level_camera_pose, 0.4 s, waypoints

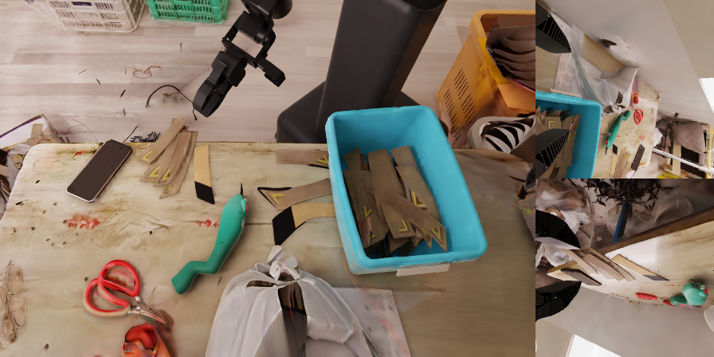R -160 672 530, -57 40 -71, -14 -91 -40, 45. L 335 404 138, -78 57 -26, -30 2 95, 94. Camera 723, 0 89 45, 100 0 0
R460668382443540429486409460045 L584601285422557474470502595094

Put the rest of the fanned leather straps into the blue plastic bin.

R455677381442540429486409460045
